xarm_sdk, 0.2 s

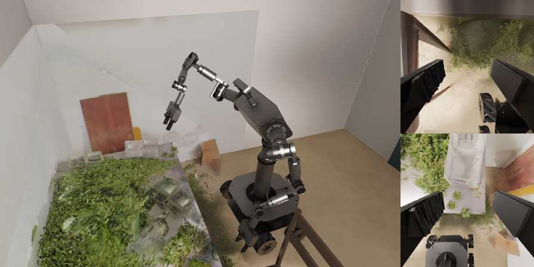R 724 -276 218, 47 0 -88, 0 -100 0, 72. L 464 444 -338, 35 0 -94, -2 -100 0, 72. Base. Camera 1092 1345 1273, -30 -77 -56, -93 36 0
right.set_servo_cartesian([724.5, -275.9, 217.6, -179.9, -28.1, -0.3])
right.set_gripper_position(848)
left.set_servo_cartesian([464.2, 443.8, -338.2, -179.7, -20.4, -1.1])
left.set_gripper_position(850)
base.move(0.0, 0.0, 0.0)

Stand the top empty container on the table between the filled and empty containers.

right.set_servo_cartesian([724.5, -276.0, 217.5, -179.8, -28.1, -0.3])
left.set_servo_cartesian([464.4, 443.8, -338.1, -179.7, -20.4, -1.1])
base.move(9.7, 0.6, 0.0)
